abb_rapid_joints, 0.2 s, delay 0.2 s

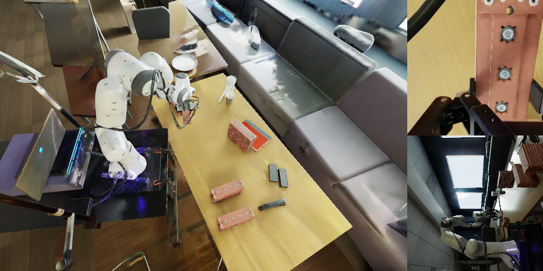R joints 25 23 20 -135 -19 155 -34, 338 377 137, 0 -1 -100, -100 -8 0, 61. Camera 379 -481 1173, 6 53 -84, 100 -10 1
MoveAbsJ [25.4,23.4,20.2,-134.8,-19.4,155.0,-33.9], vmax, fine, tool0;
g_MoveTo 61.3;

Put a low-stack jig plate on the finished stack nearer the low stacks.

MoveAbsJ [17.2,15.5,20.0,-143.3,-12.6,157.2,-36.3], vmax, fine, tool0;
g_MoveTo 20.5;
